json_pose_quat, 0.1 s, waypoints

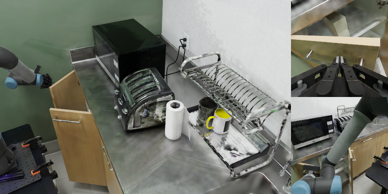R 450 558 -66, 73 -37 -57, -61 -74 -29, 1. Camera 122 -1112 1009, 44 67 -60, 83 -55 0
{"arm": {"position": [0.450, 0.558, -0.066], "rotation": [0.026, 0.810, -0.360, 0.462], "gripper": 0.001}}

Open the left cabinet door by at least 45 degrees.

{"arm": {"position": [0.448, 0.563, -0.066], "rotation": [0.023, 0.805, -0.367, 0.466], "gripper": 0.000}}
